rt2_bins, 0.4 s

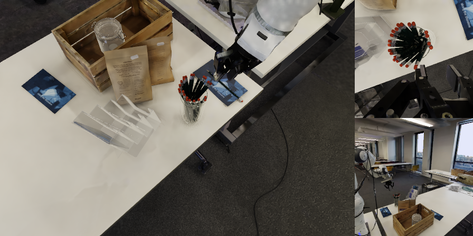R 416 297 243, 25 -22 -94, -86 40 -32, 36. Camera 789 527 827, -31 -34 -89, -74 67 1

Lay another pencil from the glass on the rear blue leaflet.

0 132 117 105 123 133 130 151
